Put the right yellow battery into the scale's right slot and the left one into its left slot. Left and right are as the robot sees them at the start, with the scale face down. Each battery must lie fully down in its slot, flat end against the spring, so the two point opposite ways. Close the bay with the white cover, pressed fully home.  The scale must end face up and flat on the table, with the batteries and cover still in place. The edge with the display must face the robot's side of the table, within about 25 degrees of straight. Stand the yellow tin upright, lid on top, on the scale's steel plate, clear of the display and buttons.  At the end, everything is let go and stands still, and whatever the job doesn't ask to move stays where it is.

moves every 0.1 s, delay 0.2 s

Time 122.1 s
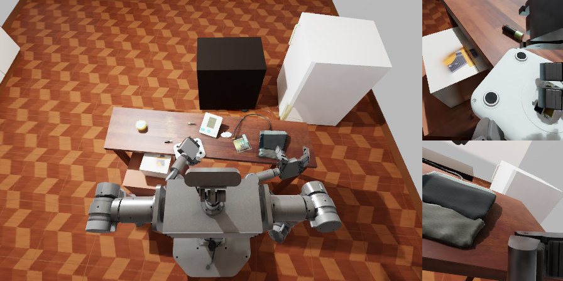C562 R609781381500535594404473510123e590782289 L462800383456589486498514599056e413778292

L500502500
L500502501
L500502501
L500502501
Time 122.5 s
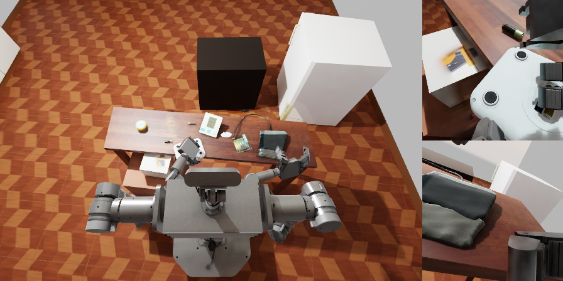C562 R609781381500535594404473510123e590782289 L462801384456589487498514599056e413778292

L500502500
L499502500
L499502501
L499503501
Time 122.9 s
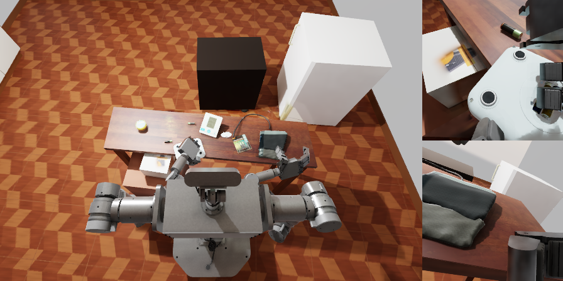C562 R609781381500535594404473510123e590782289 L462801384457589487498513599055e413778292

L499502501
hold
hold
hold
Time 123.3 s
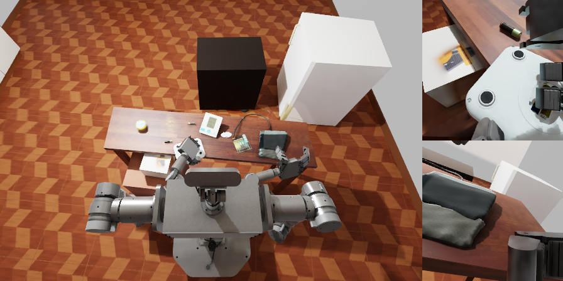C562 R609781381500535594404473510123e590782289 L462801385457590487498513599055e413778292

L500502499
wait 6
L499494500
L499487499
L496476502
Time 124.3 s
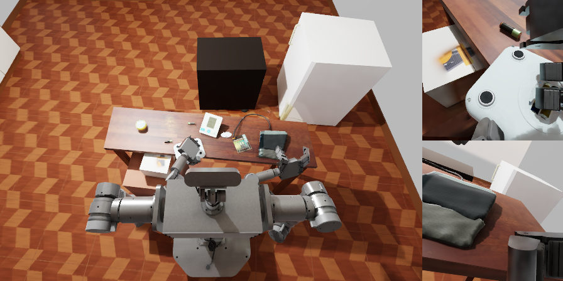C562 R609781381500535594404473510123e590782289 L462801384457589487498513599055e413778293

L492467505
L484463507500500499533
L478461508500500499533
L487478505500500500513
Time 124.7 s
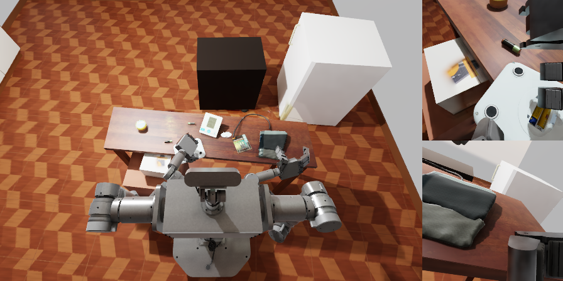C562 R609781381500535594404473510123e590782289 L458790385456589486498514599066e414777298

L498495501
hold
hold
L500501501e499500500
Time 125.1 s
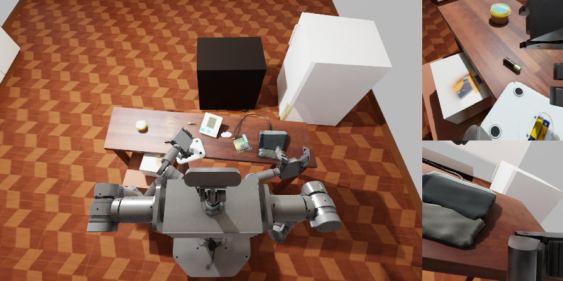C562 R609781381500535594404473510123e590782289 L454782387457589487498514599087e413776303

L500500504501499498500e499500500
L501499507501497496500e499500501
L503499511501496494500e500500502
L504498515503496493500e500500502
L504497518503495492500e500500502
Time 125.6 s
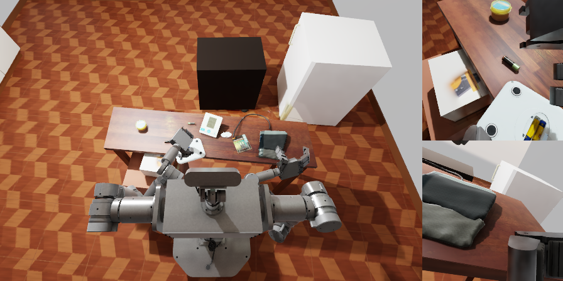C562 R609781381500535594404473510123e590782289 L454782389461591486495514599087e413776304

L504496521503494490500e501499504
L505494524504493488500e500499504
L505493526505493487500e499499504
L505492529506494486500e499499504
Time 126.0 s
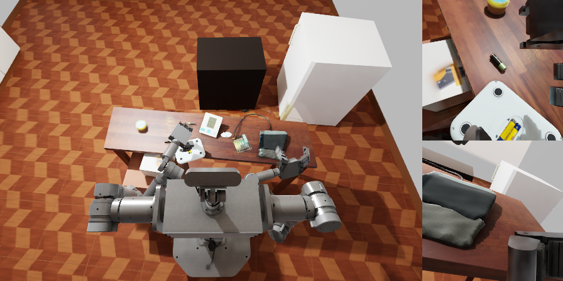C562 R609781381500535594404473510123e590782289 L456781397476596488489510599087e413776305

L504491530506495485500e500499504
L504490530506495484500e500499505
L505489531506496483500e500499506
L504487531506497483500e500498507
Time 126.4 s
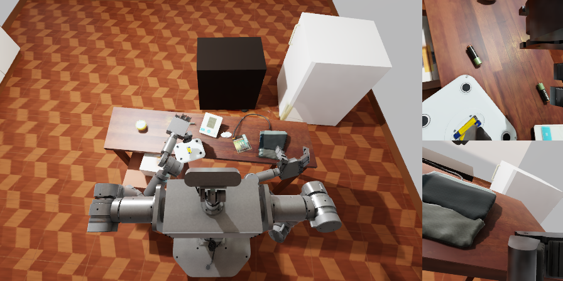C562 R609781381500535594404473510123e590782289 L459777410500600495481505598088e413776307

L504486530506498482500e500498507
L503485529506499482500e500499507
L503485526506501481500e499499507
L503484524506502481500e499499506
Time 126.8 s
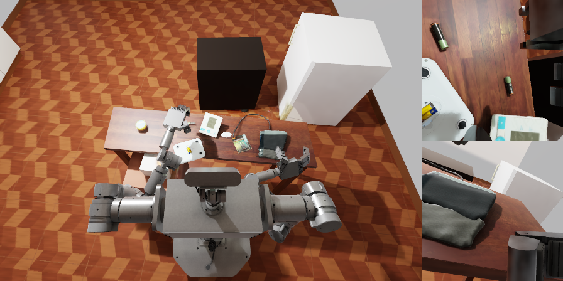C562 R609781381500535594404473510123e590782289 L461771423528596505478502598088e413775310

L503484520505504481500e499498507
L502485516505506481500e499498507
L502485512504507480500e499498507
L502486508503508481500e498498508
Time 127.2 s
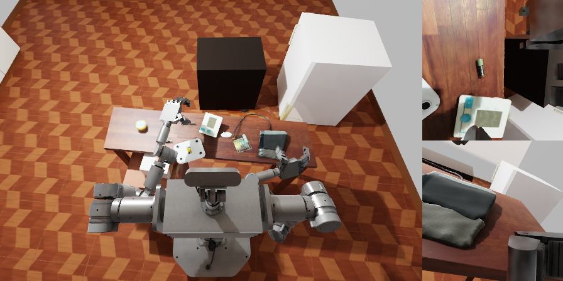C562 R609781381500535594404473510123e590782289 L462763433559580510484499599088e413774313

L501486504502510481500e499498508
L499487500501511483500e500498507
L498490496500511484500e499498507
L497490492500512483500e498498507
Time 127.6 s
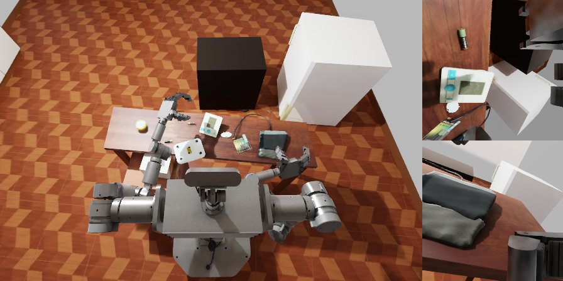C562 R609781381500535594404473510123e590782289 L463757435580560503497499600088e412773316

L496489489499514482500e498498508
L494490486497514483500e498497508
L493491484496514484500e498498507
L492492482496515484500e498497507
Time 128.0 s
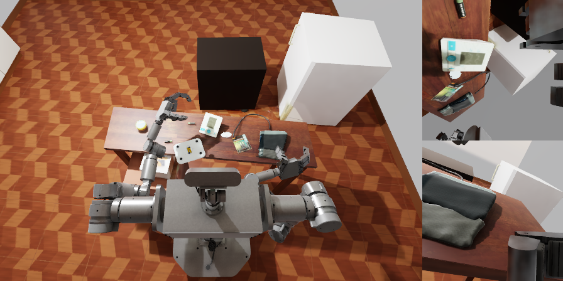C562 R609781381500535594404473510123e590782289 L462753431592536484517499599088e411772319

L490491481496515485500e498497507
L488491481496514486500e498498506
L488492480495514486500e498498505
L487493480495514487500e498498504
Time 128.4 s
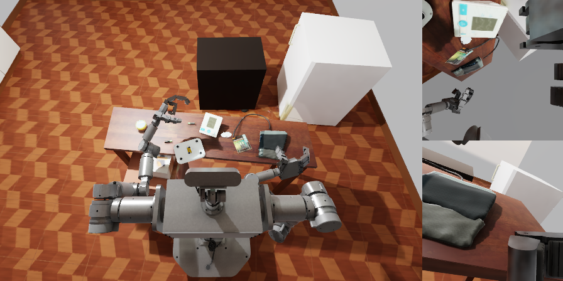C562 R609781381500535594404473510123e590782289 L458749423592511461539498592088e411771322

L486493481495513488500e498498504
L487493482495512489500e499499503
L488494483496511491500e499499503
L488494485496510492500e498499503
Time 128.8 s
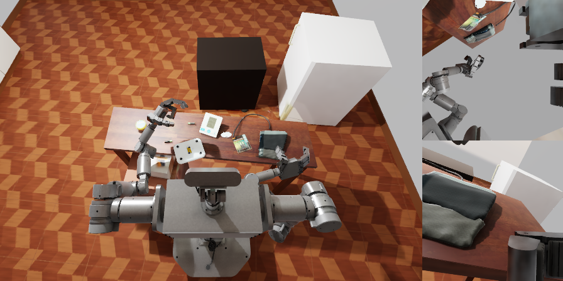C562 R609781381500535594404473510123e590782289 L453745414581489443557495582088e410770324

L489495487496509492500e498499503
L490497489497507494500e499499503
L492497492498506495500e499499502
L494498495498504497500e499499502
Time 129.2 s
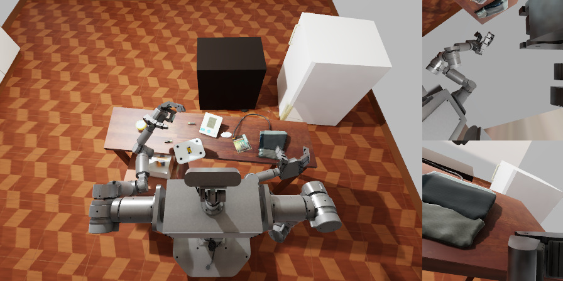C562 R609781381500535594404473510123e590782289 L448743407570476433568492573088e409770325

L497498497499502498500e500500500
Le500500500
hold
hold
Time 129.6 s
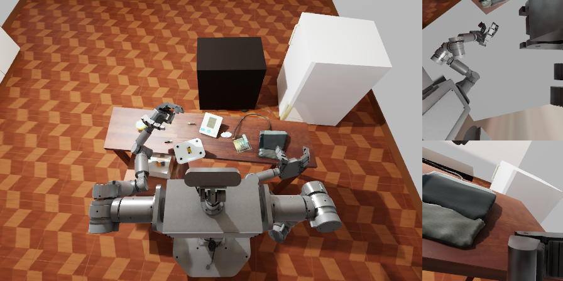C562 R609781381500535594404473510123e590782289 L445742406565471430571491570088e409770326

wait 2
R500494500500500500460
R500488500500500500460
R492478504498494495460
R485470507495488491460e503500484
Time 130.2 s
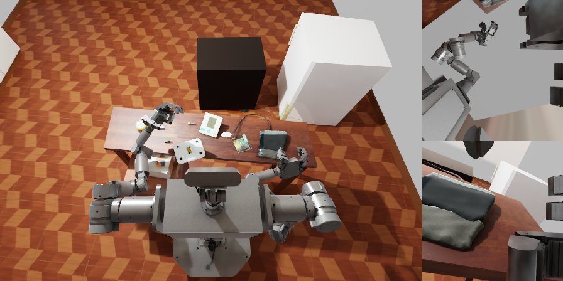C562 R609780381500535594404473511077e591782288 L446742405565471430571491570088e409770326

R484468508495486490500e504500481
R483468508496486490489
R483468508495486490487
R483469508495486490500
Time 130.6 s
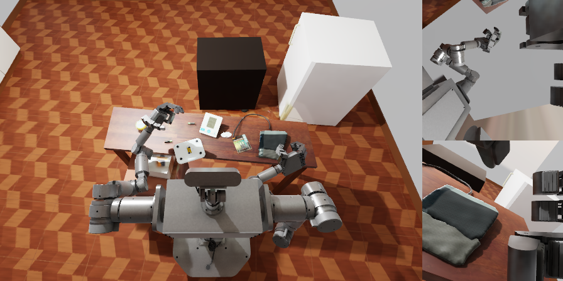C562 R602765384488543589401488493023e593782283 L446742405565471430571491570088e409770326

R491482505498492494500e501499490
R498496501e494498492
hold
hold
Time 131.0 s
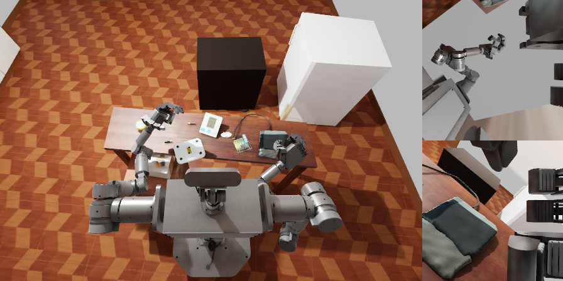C562 R597757386481548586402497480024e596782280 L446742405565471430571491570088e409770326

R498501502499499500500e500500501
R492504507498497499500e501501503
R485507513496494497500e503501507
R477511519493490495500e505501510
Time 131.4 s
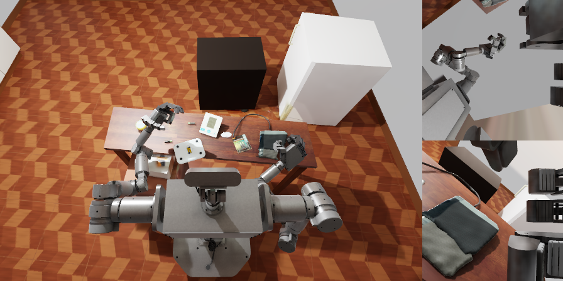C562 R597758387481549585402496480024e595782280 L446742405565471430571491570088e409770326

R470515524491487493500e506502513
R464518526490486491500e507502517
R459521527489484490500e507501520
R455524527488482488500e509501522
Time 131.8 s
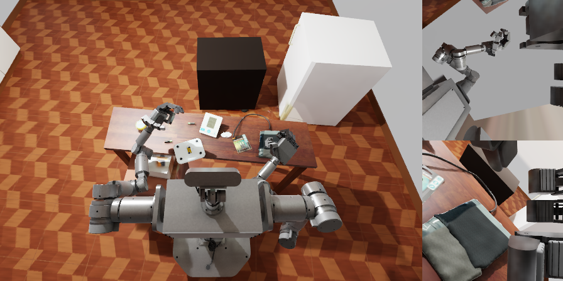C562 R585764395473561575407502464024e597783285 L446742405565471430571491570088e409770326

R453526526488480487500e510500524
R451528524488479486500e510499525
R452530521488479485500e510497527
R455529517489478485500e511496527
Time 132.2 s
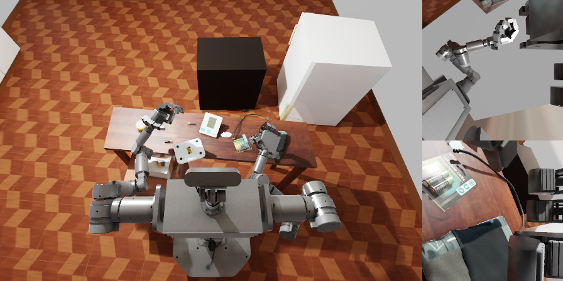C562 R565775406469579553422511438024e601783295 L446742405565471430571491570088e409770326

R457529514491478485500e512495527
R460528511492478485500e512493528
R466525509492479486500e512492528
R470522507493480488500e511491528
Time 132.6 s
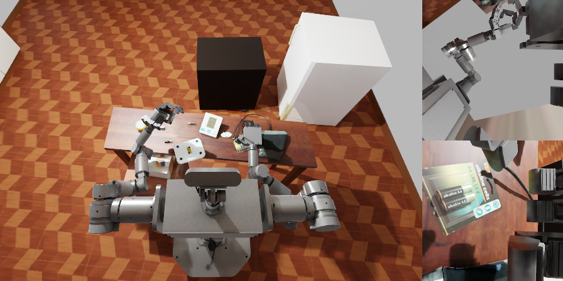C562 R543790413478593528454516412024e606780308 L446742405565471430571491570088e409770326

R474518506495481489500e511490527
R479514505496483490500e511489525
R483510505497484492500e510488524
R485505505497485495500e510488521
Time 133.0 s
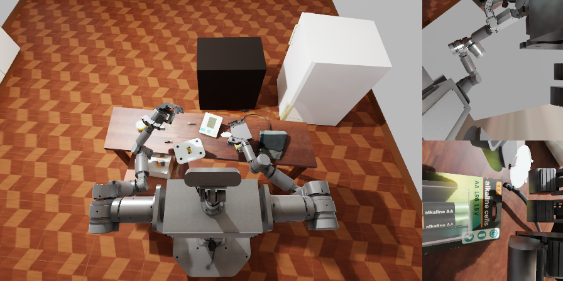C562 R533797415488598517481514403024e610777318 L446742405565471430571491570088e409770326

R488501504498487496500e509488519
R491498505499489497500e508489517
R493496505500491498500e507489515
R494494504500493499500e507491512
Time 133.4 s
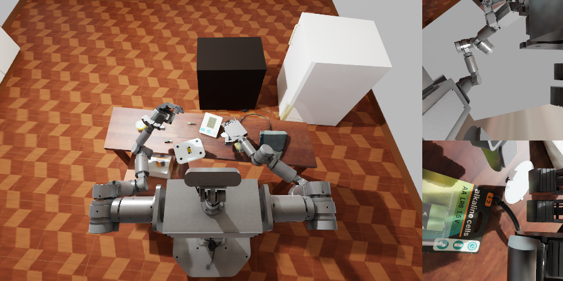C562 R527799417494599512505512401024e614771328 L446742405565471430571491570088e409770326

R497495504500494499500e505493509
R498496503500496501500e504495506
R499497502e503497504
Re501499502
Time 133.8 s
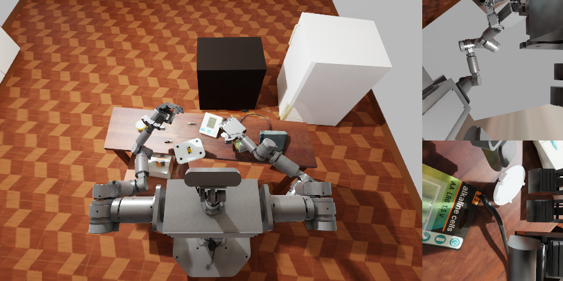C562 R525797419493599512514512402024e616768332 L446742405565471430571491570088e409770326

hold
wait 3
R501508503500499500500e498502498
R502525506500498500500e493507492
R502529504e491508490
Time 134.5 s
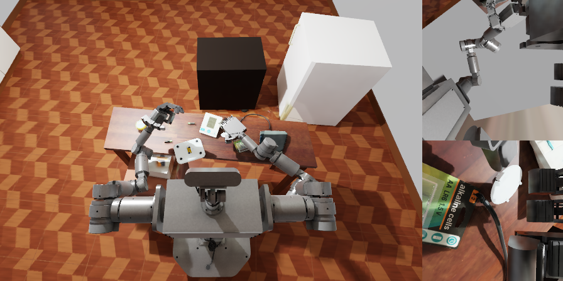C562 R525798420493599512515513402024e616768332 L446742405565471430571491570088e409770326

R501515501e496504495
R500502500
hold
hold
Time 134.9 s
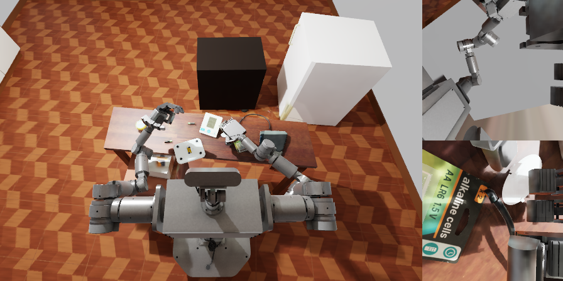C562 R526805421494599512516513402024e614770330 L446742405565471430571491570088e409770326

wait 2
R500501500
R500502500
R500502500
R500503500
R499503500
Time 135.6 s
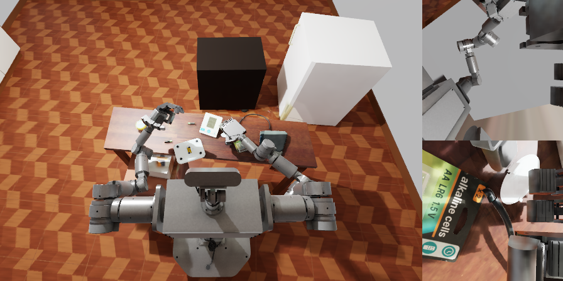C562 R526805421494599512516513402024e614770330 L446742405565471430571491570088e409770326

R499502500
R500502500
R500502500
R500502500
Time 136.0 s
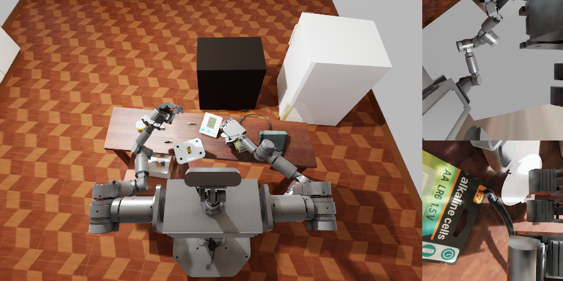C562 R526806421494599512516513402024e613771330 L446742405565471430571491570088e409770326

R500503500
R500503500
R500502500
R500502500
